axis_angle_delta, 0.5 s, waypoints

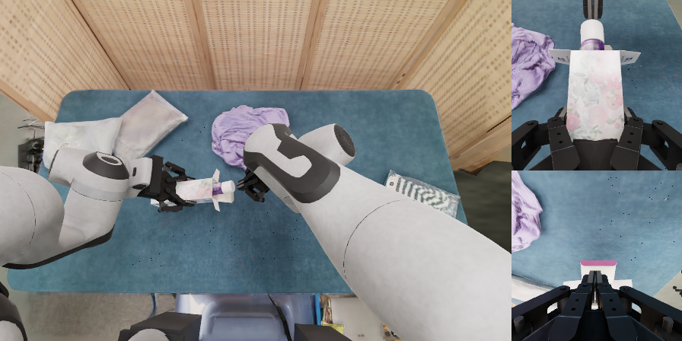R 454 39 152, -7 61 -79, -99 -11 0, 1. L 433 187 111, 8 -70 -71, -99 -11 0, 53. Camera 225 -13 873, 36 3 -93, 8 -100 0

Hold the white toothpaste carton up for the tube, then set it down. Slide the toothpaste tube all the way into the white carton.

right position: -0.3 3.0 -1.2; rotation: -0.86 -0.21 -0.47 0.4; gripper: 0.0
left position: 0.0 0.0 0.0; rotation: 0.80 0.44 0.41 0.7; gripper: 1.3
